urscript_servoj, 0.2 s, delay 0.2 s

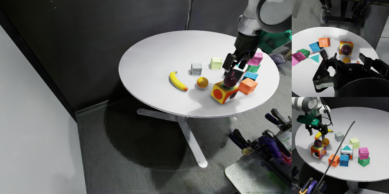R joints -3 1 6 -148 0 150 -2, 446 23 154, 0 0 -100, -8 100 0, 88. Camera 147 537 533, 66 -24 -71, -42 -90 -8
servoj([-0.0579, 0.0144, 0.1100, -2.5816, -0.0002, 2.6118, -0.0281])
rq_move(1)

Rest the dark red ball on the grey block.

servoj([-0.0583, 0.1356, 0.1033, -2.5845, -0.0276, 2.7323, -0.0124])
